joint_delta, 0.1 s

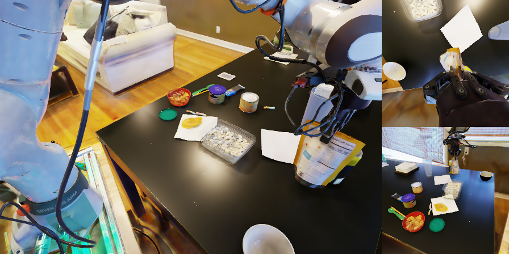R joints -18 35 -6 -86 3 123 63, 660 -284 191, 3 -4 -100, 100 4 3, 21. Camera 141 -406 573, 40 64 -66, 84 -55 -2

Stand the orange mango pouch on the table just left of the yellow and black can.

R483511513516523496474479
